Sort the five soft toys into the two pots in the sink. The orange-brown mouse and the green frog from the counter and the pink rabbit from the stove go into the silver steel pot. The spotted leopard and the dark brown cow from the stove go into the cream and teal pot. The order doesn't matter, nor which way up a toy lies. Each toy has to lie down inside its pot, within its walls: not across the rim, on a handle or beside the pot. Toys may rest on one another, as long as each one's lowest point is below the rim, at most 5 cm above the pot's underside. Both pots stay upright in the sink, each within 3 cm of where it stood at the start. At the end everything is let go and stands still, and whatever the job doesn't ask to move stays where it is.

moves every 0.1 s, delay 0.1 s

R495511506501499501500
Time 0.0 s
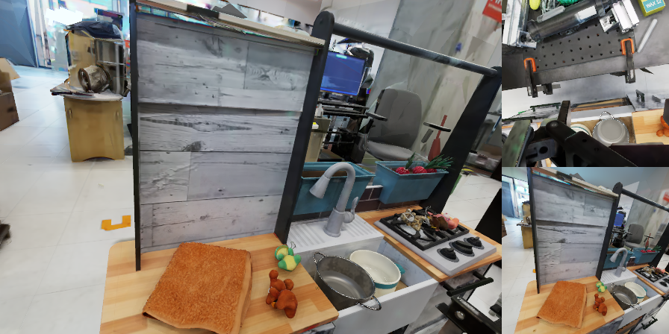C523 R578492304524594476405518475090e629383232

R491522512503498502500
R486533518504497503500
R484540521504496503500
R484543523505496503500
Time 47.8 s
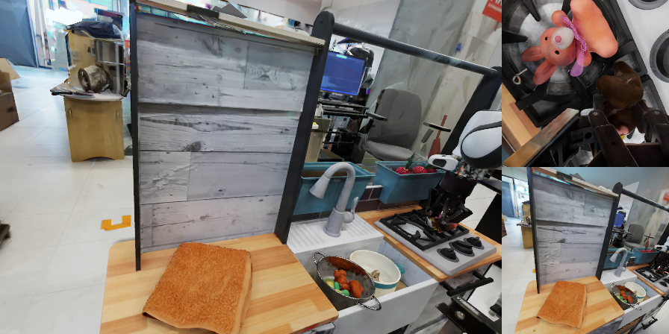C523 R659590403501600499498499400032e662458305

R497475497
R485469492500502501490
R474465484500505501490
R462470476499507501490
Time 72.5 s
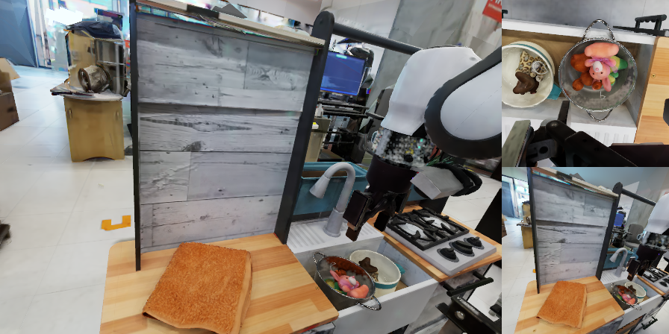C523 R570571348500600499413499451090e612416290

R499501501
R499501501
R499501501
R499501501
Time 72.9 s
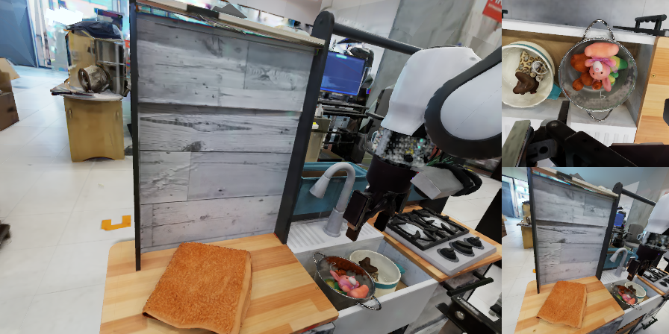C523 R570571348500600499413499451090e612416290

R499501501
R499501501
hold
R499501501
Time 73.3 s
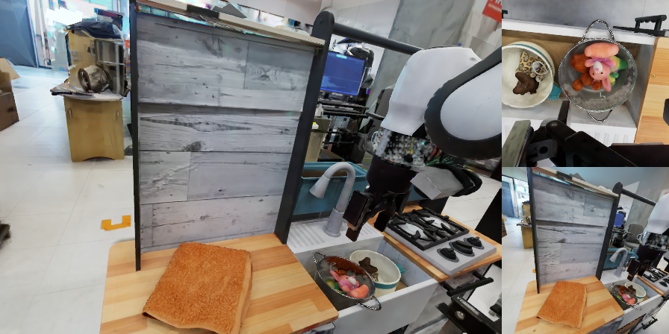C523 R570571347500600499413499451090e612416290

R499501502
done
